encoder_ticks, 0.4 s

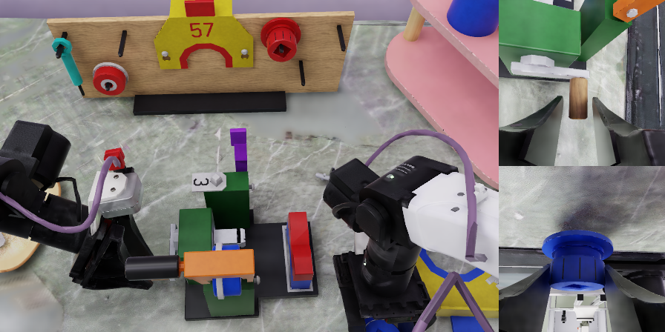R joints 33 93 55 -65 -7 28, 131 -174 56, -25 -3 -97, 8 -100 1, 54. L joints -11 86 50 -49 61 62, 205 131 108, -12 -87 -48, -94 -5 33, 34. Camera 5 -10 706, 51 1 -86, 1 -100 -1
2428,3111,2673,1314,1972,2370,54,1922,3027,2615,1487,2745,2757,34

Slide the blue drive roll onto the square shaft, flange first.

2415,2963,2596,1411,1919,2218,42,1919,3021,2618,1486,2745,2746,8
